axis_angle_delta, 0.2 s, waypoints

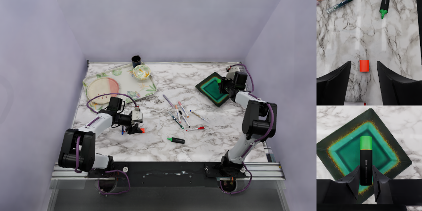R 479 -356 85, 81 5 -59, 7 -100 1, 26. L 221 138 76, 4 -87 -50, -100 -5 2, 54. Camera -160 54 966, 50 -1 -87, 0 -100 1

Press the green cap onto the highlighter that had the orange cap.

right position: 2.0 -0.8 0.4; rotation: 0.24 -0.87 -0.42 4.9; gripper: 0.0
left rotation: -0.13 -0.81 -0.58 0.1; gripper: 5.4
